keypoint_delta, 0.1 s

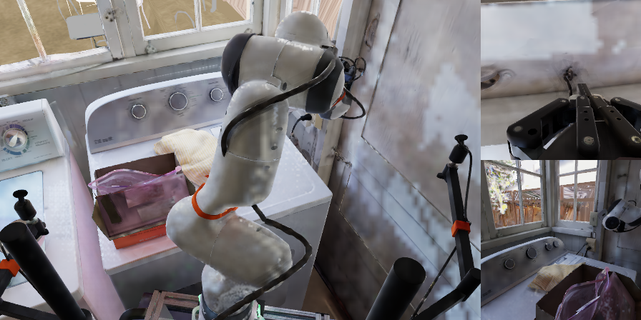R 378 614 1087, 76 10 64, -11 99 -2, 0. Camera 892, 0 68 73, 100 0 0

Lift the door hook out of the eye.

R507485505498507503498507502
